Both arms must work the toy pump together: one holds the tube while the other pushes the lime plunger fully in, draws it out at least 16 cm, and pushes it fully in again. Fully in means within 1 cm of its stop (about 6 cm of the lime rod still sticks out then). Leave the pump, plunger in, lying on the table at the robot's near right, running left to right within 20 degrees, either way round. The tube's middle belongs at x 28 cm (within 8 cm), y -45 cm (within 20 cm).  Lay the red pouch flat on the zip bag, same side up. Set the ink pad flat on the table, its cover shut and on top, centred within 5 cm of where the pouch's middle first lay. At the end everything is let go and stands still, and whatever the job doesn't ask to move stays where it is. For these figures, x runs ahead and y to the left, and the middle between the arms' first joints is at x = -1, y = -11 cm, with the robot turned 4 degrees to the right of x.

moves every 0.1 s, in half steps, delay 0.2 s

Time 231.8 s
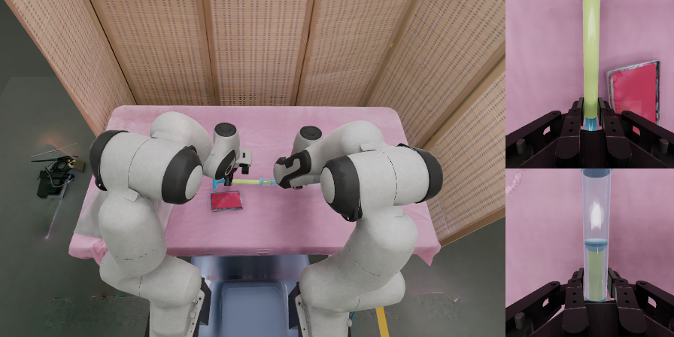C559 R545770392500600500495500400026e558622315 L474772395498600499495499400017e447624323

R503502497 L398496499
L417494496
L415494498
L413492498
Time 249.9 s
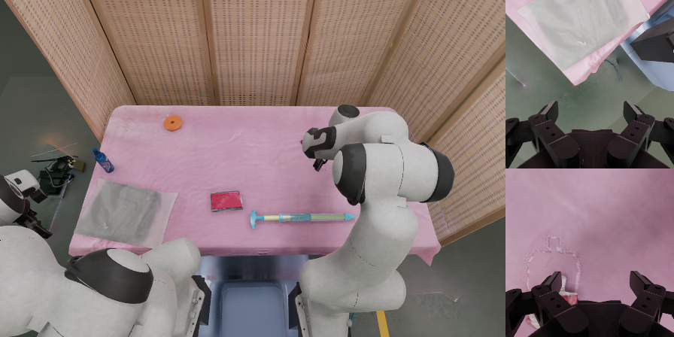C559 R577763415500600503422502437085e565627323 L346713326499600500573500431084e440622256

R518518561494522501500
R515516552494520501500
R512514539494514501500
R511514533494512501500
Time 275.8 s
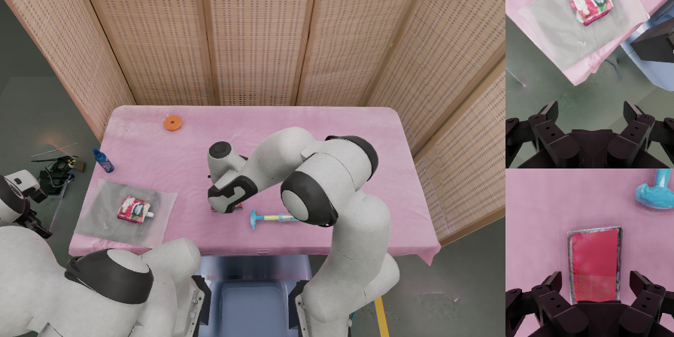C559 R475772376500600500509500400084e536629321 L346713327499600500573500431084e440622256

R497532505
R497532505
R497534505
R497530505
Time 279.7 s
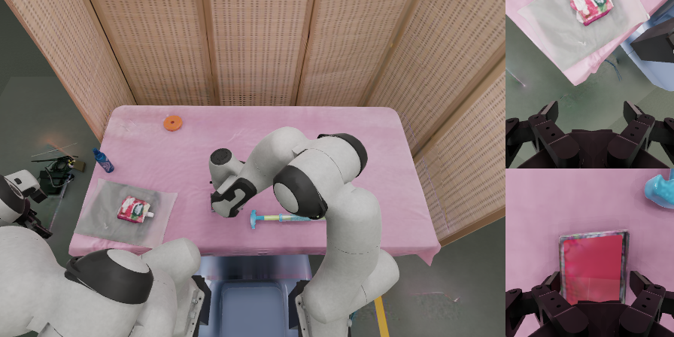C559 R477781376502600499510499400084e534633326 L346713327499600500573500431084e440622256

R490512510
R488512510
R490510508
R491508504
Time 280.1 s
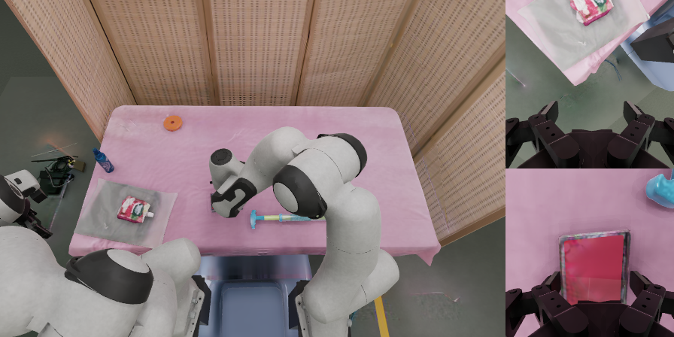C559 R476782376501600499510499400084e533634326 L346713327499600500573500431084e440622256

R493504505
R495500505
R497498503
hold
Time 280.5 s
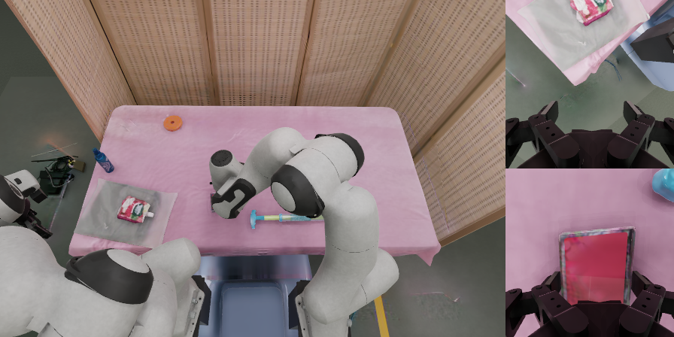C559 R475783377500600500510500400084e532635327 L346713327499600500573500431084e440622256

hold
hold
hold
R502500498498500500460
R502500498498500500460
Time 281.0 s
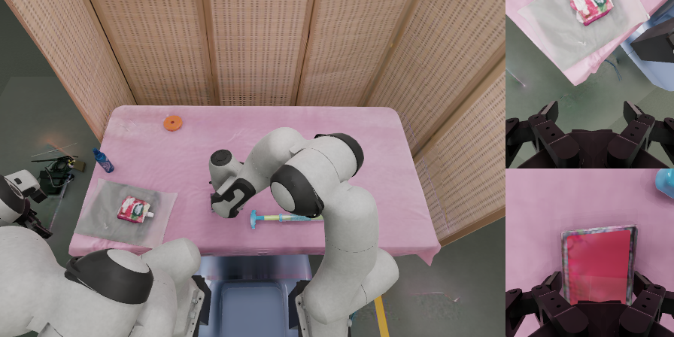C559 R475783377500600500510500400084e532635327 L346713327499600500573500431084e440622256

R502500498498500500460
R502500498498500500460
R502500498498500500460
R502500498498500500460
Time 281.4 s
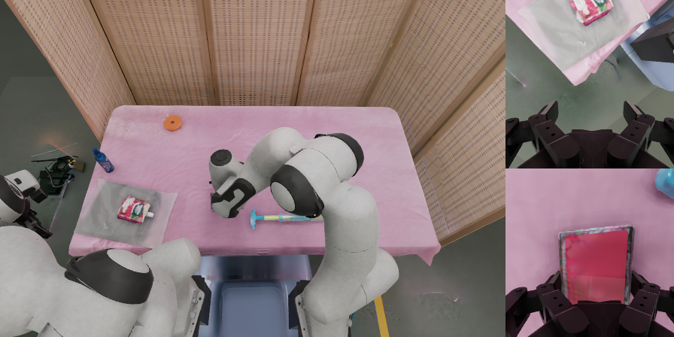C559 R475783377500600500510500400077e532635327 L346713327499600500573500431084e440622256

hold
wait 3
R510466502
R515434507
R538428524500488500490
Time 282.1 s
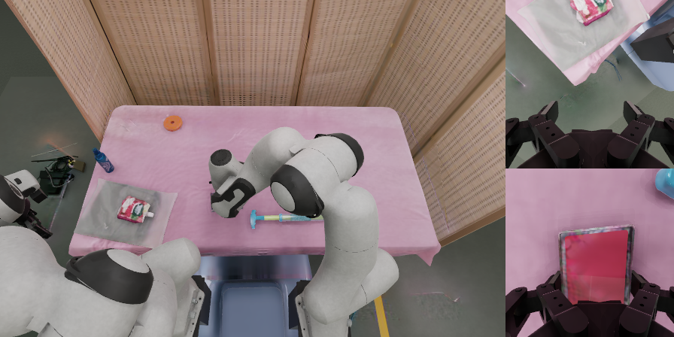C559 R475783377500600500509500400077e533634326 L346713327499600500573500431084e440622256

R557428541504474501490
R575446549504468501490
R586466547502466500490
R589482542502466502490
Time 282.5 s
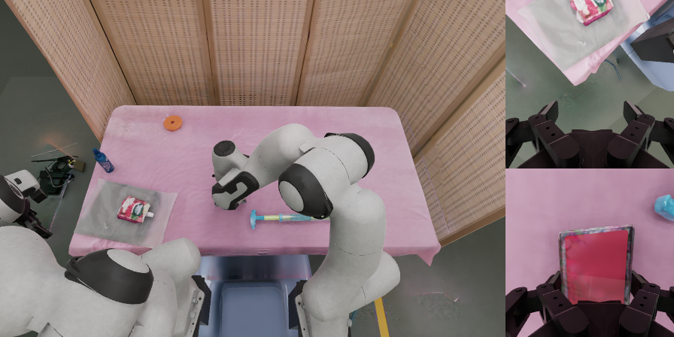C559 R481775383501600499518499402077e538631325 L346713327499600500573500431084e440622256

R564488524502476502490
R560488523502474502490
R558486525502472502490
R566484535502468502490
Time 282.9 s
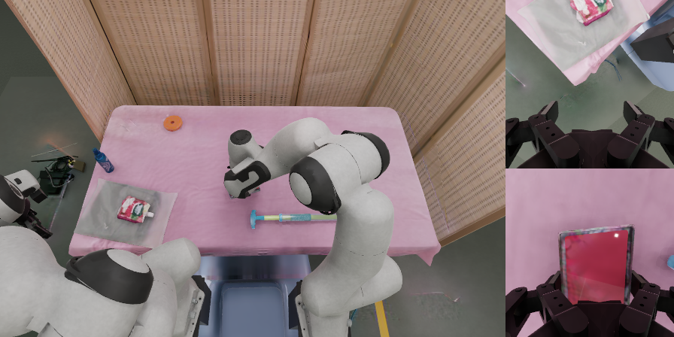C559 R494774391501600499532499405077e544630327 L346713327499600500573500431084e440622256

R554486526502476502490
R559486531502476502490
R560486535502472500490
R566484543502468500490
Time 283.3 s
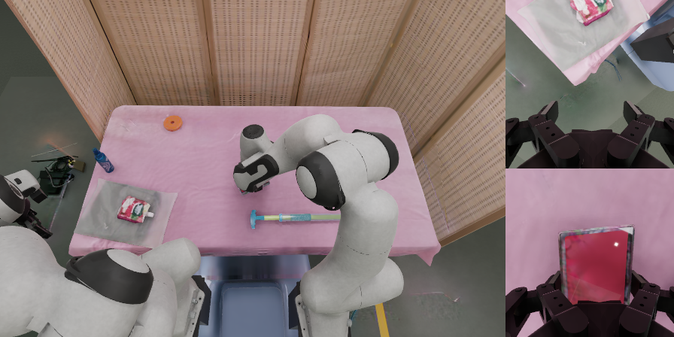C559 R504774397501600499544499410077e548630328 L346713327499600500573500431084e440622256

R550486535504476501490
R553486540504474501490
R556488543502472500490
R565490551502468500490
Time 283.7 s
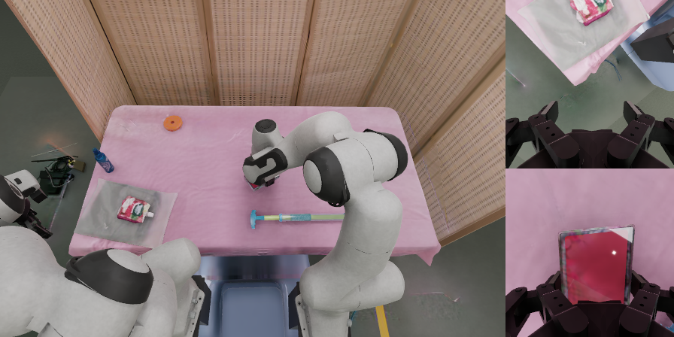C559 R513774401500600499553499415077e552630329 L346713327499600500573500431084e440622256

R550492543502474500490
R553494548502474500490
R555496549502472500490
R562498556502468500490
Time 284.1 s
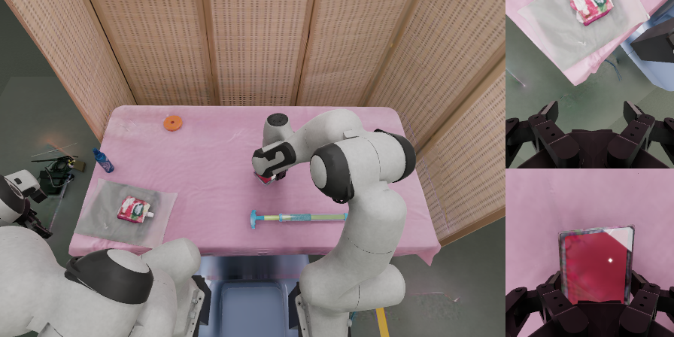C559 R524773408500600499565499424077e556631330 L346713327499600500573500431084e440622256

R550498545502474500490
R553498548502472500490
R557498551502470500490
R563498559502466500490
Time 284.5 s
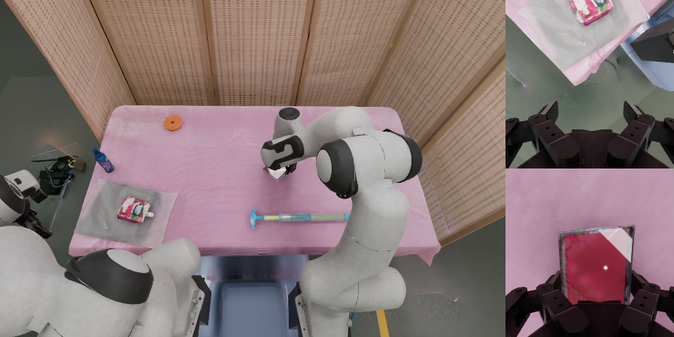C559 R533772414500600499574499433077e561633332 L346713327499600500573500431084e440622256

R551498550502474498490
R554498553502472498490
R556498555502470498490
R563498561502466500490
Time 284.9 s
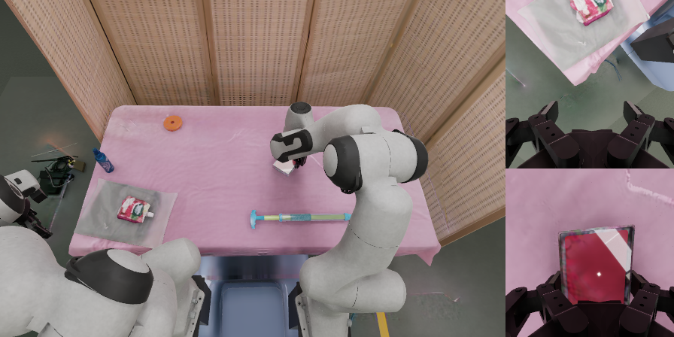C559 R543772421500600499582499443077e565635335 L346713327499600500573500431084e440622256

R551498550502474500490
R554498553502474498490
R558500555502470498490
R565498561502466498490
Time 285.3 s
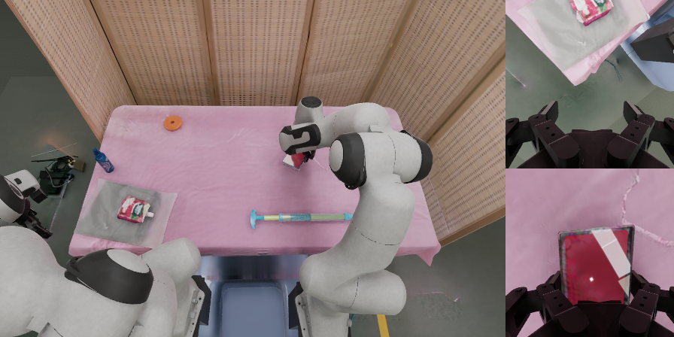C559 R553772427500600499588500453077e569637337 L346713327499600500573500431084e440622256

R550498552502474498490
R554498555502472498490
R557498557502468498490
R557498559502466498490
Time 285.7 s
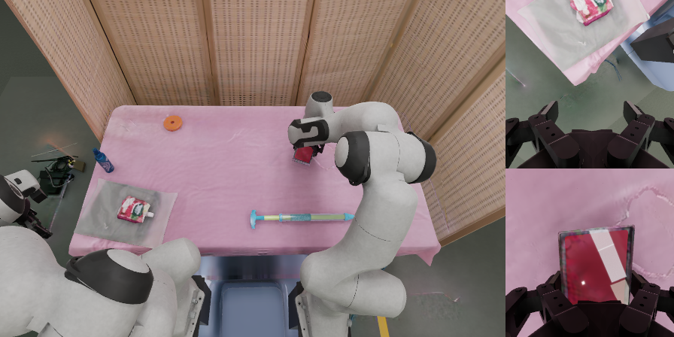C559 R561772432500600499593500463077e573640339 L346713327499600500573500431084e440622256

R552504554502468498490
R543510548502472500490
R528522539502480500490
R517528534502488498490
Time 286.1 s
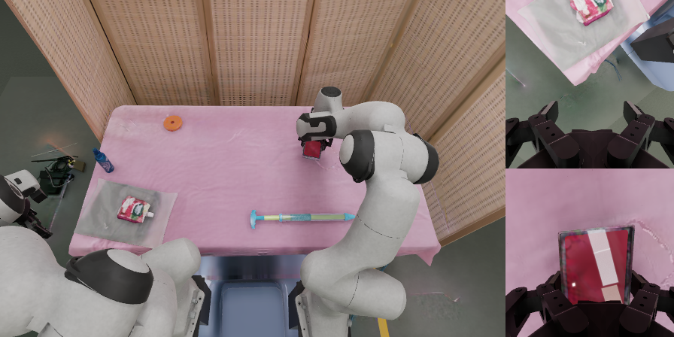C559 R570773438500600499597500477077e577644342 L346713327499600500573500431084e440622256

R510530529502492498490
R505520524502494498490
R504516521505494497490
R504512519505494497490
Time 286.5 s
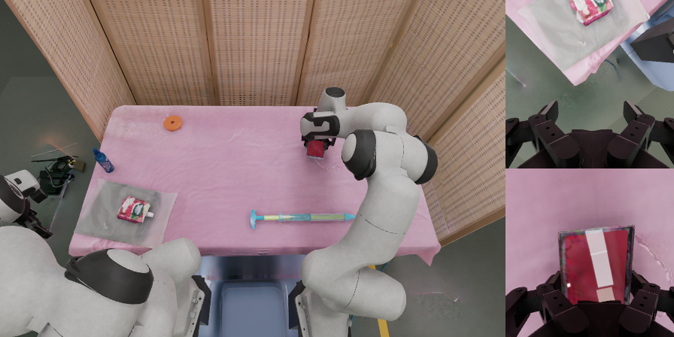C559 R573778441498600498598501480077e579648345 L346713327499600500573500431084e440622256

R503512517505494497490
R503514517505496497490
R503516517505496497490
R504516519507496495490
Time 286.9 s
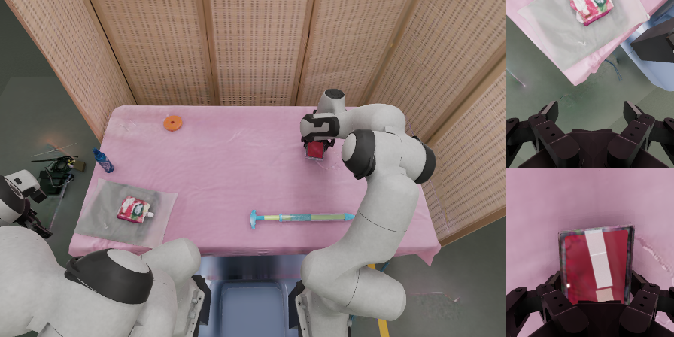C559 R573780440498600497598501480077e580650346 L346713327499600500573500431084e440622256

R504510519507496495490
R502504521507496495490
R500500520507496495490
R500500518507496495490
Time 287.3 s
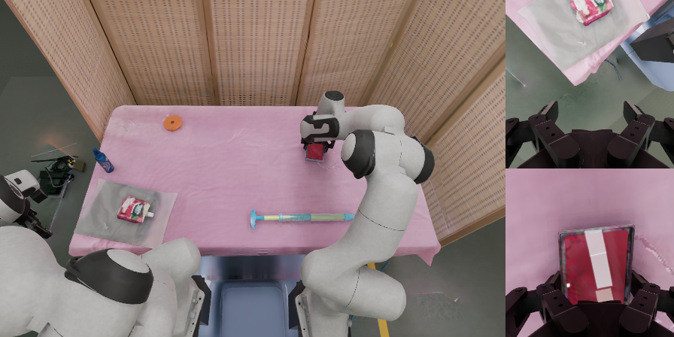C559 R573782440498600497598501480077e580651347 L346713327499600500573500431084e440622256

R500500518507496495490
R500500518507496495490
R499500516507498497490
R497498512
R499498506
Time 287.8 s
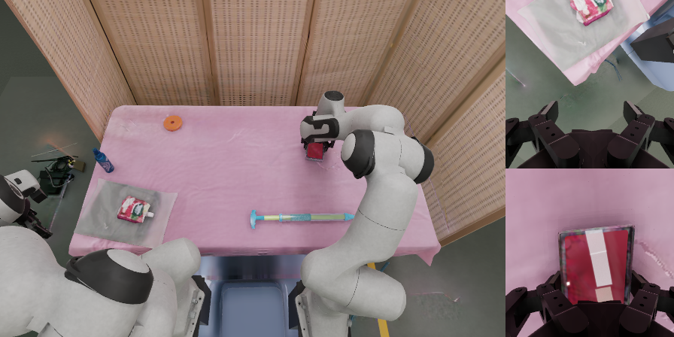C559 R573782442499600499598501482077e580651347 L346713327499600500573500431084e440622256

hold
hold
hold
hold
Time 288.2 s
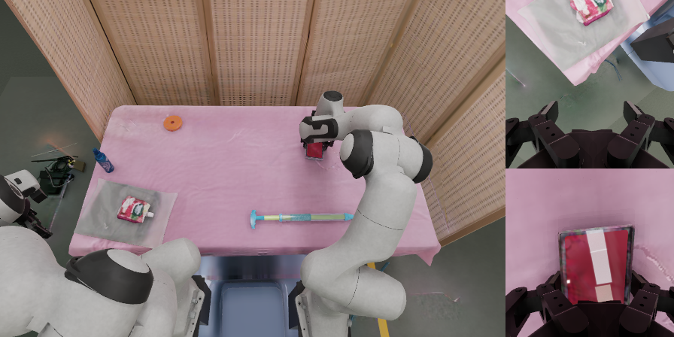C559 R573782443500600500598500482077e580652347 L346713327499600500573500431084e440622256

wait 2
R500498498500500500514
R500498498500500500508
R500498498500500500508
hold
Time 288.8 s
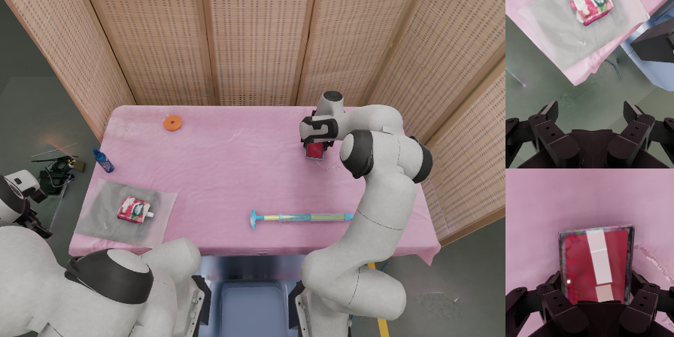C559 R573782443500600500598500482082e580652347 L346713327499600500573500431084e440622256

hold
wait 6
R498486498
R498474498
R498464498
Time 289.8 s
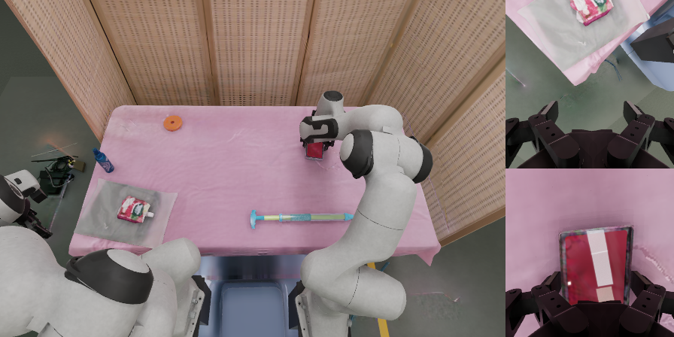C559 R573782443500600500598500482085e579651347 L346713327499600500573500431084e440622256

R497456493
R496438489
R495424485
R494394482493500503500
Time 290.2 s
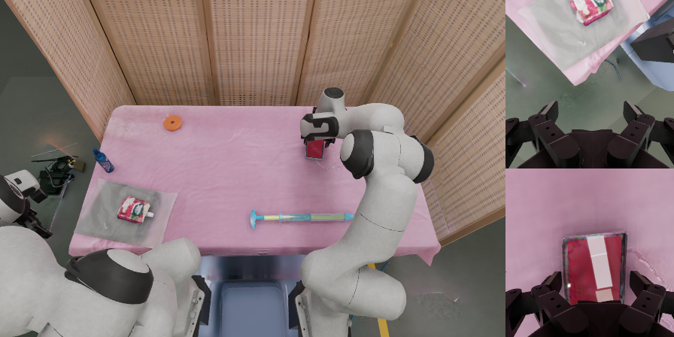C559 R574776445501600502598499482085e579648345 L346713327499600500573500431084e440622256

R492372480493500503500
R492378478495500505500
R492390478495498505500
R493434476494498507500
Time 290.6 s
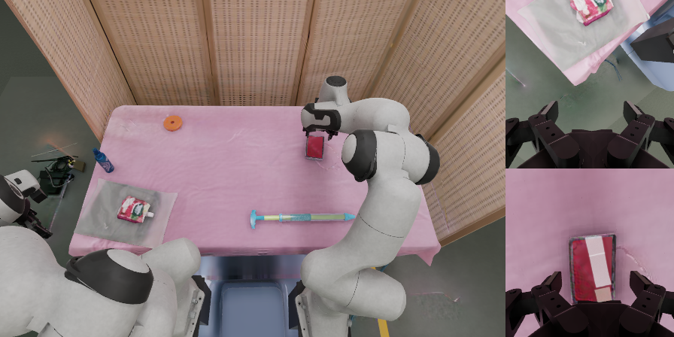C559 R574760446503600502598498481085e577642340 L346713327499600500573500431084e440622256

R493472476494496507500
R491498476494496507500
R491510478494496507500
R490508479494496507500
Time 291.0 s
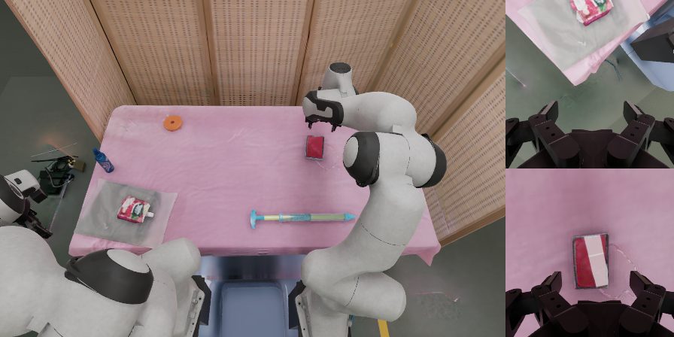C559 R574751445503600502598497481085e576638336 L346713327499600500573500431084e440622256

R491506484494496507500
R492502488497498505500
R496500491
R497498495
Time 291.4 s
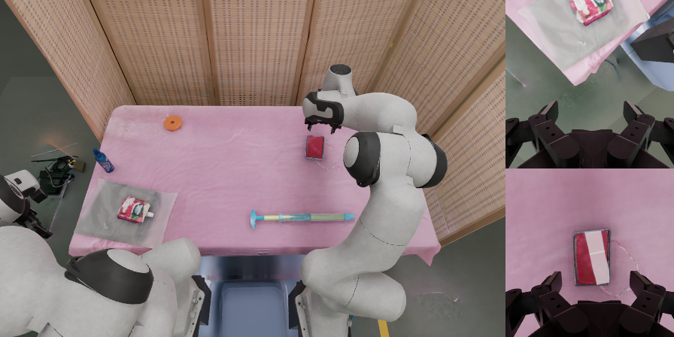C559 R573752443501600501598499482085e576638336 L346713327499600500573500431084e440622256

R498498498
R498496498
hold
hold
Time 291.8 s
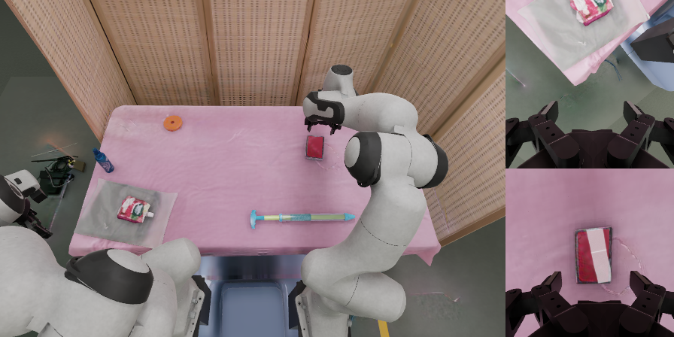C559 R573752443500600500598500482085e576637336 L346713327499600500573500431084e440622256

hold
hold
hold
hold
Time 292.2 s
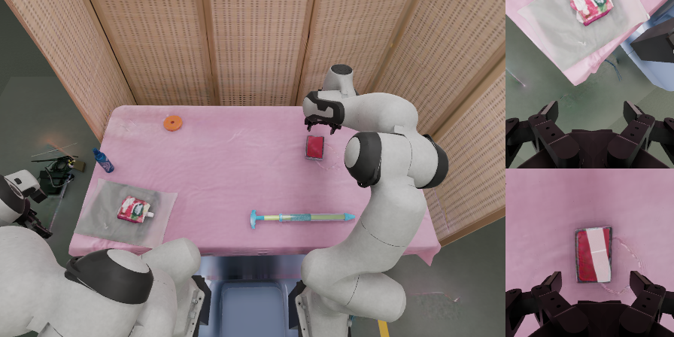C559 R573752443500600500598500482085e576637335 L346713327499600500573500431084e440622256

hold
hold
hold
hold
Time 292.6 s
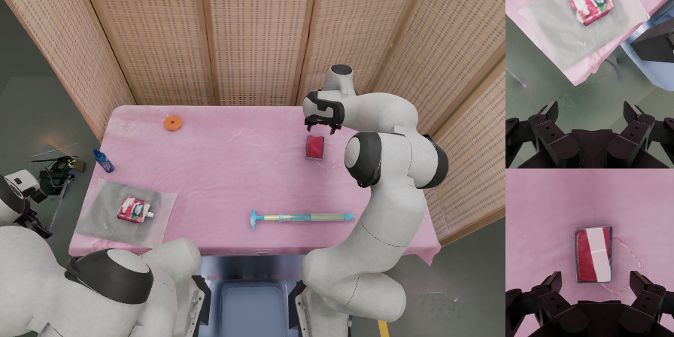C559 R573752443500600500598500482085e576637335 L346713327499600500573500431084e440622256

hold
hold
hold
hold
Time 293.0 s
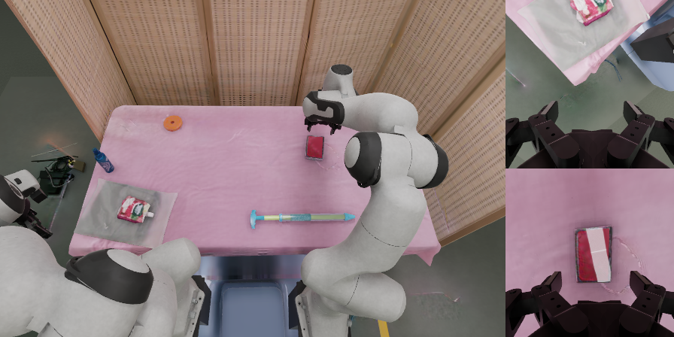C559 R573752443500600500598500482085e576637335 L346713327499600500573500431084e440622256

hold
hold
hold
hold
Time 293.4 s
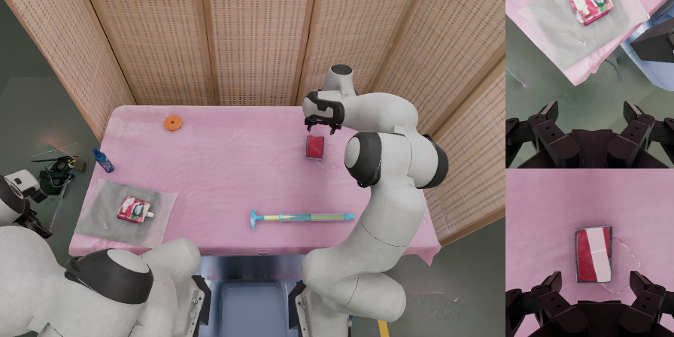C559 R573752443500600500598500482085e576637335 L346713327499600500573500431084e440622256

done
